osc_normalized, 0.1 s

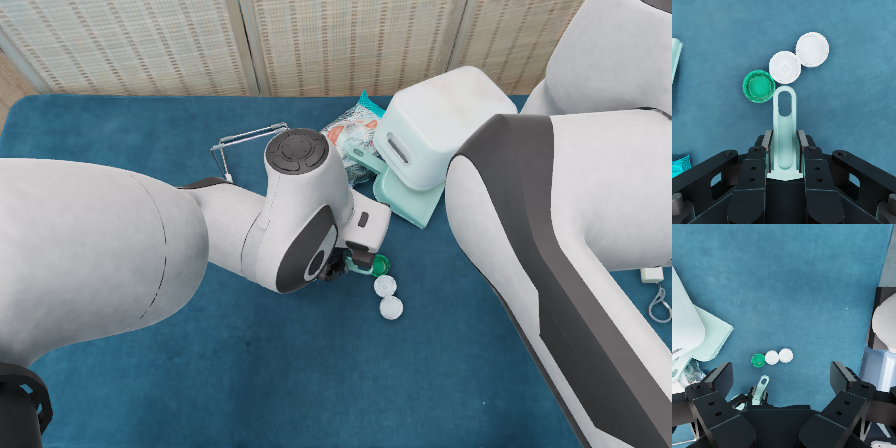R 327 -243 333, -4 0 -100, -100 -3 4, 85. L 377 -60 84, -7 -15 -99, -91 41 1, 20. Camera 134 -41 858, 37 -1 -93, -7 -100 -1

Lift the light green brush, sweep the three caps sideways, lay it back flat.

[0.001, -0.001, 0.037, 0.000, 0.000, 0.000, -1.00, -0.012, -0.032, 0.075, -0.101, 0.038, 0.045, 0.99]
